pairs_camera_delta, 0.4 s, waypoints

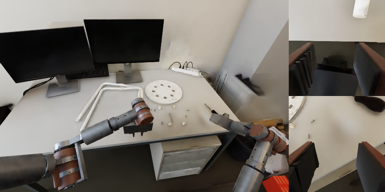R 413 147 787, -1 6 100, 89 45 -1, 38. L -38 212 774, -4 64 77, 99 -9 13, 37. Base. Head 0 42. Camera 761, 1 -75 -67

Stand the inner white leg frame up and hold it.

R: position x=+0 y=+0 z=+0 rotation rx=+0.1 ry=-0.1 rz=+0.0 grip=-1 | L: position x=+0 y=+0 z=+0 grip=+1 | base forward=+18 left=+7 turn_left=-0.5 | head pan=+0.0 tilt=-0.1
